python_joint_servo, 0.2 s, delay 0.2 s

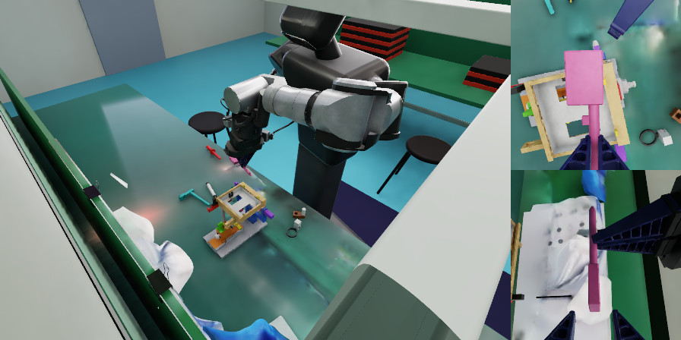R joints 22 -42 13 -130 49 -27 -102, 302 -80 288, 57 82 0, 1 0 100, 29. L joints -110 53 -83 -108 -72 -68 -80, 324 4 297, 0 -25 -97, -100 0 0, 7. Camera 644 618 871, -39 -65 -65, -86 51 0
right.servo_j([0.385, -0.728, 0.220, -2.261, 0.862, -0.474, -1.788])
right.gripper.move(0.029)
left.servo_j([-1.919, 0.929, -1.444, -1.884, -1.258, -1.185, -1.390])
left.gripper.move(0.007)

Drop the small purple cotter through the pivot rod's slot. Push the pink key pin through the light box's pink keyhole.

right.servo_j([0.381, -0.724, 0.227, -2.262, 0.867, -0.470, -1.789])
right.gripper.move(0.030)
left.gripper.move(0.000)
